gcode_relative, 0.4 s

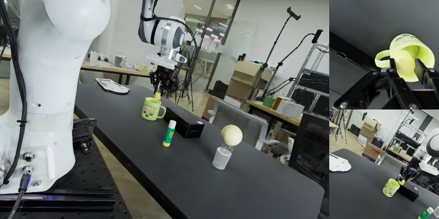R 510 340 151, 2 1 -100, -55 83 -1, 30. Camera -37 -428 398, 59 74 -32, 81 -53 26

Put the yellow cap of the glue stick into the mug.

G91 G1 X3.5 Y12.8 Z-1.6 A0.0 B0.3 C0.9 S0.0
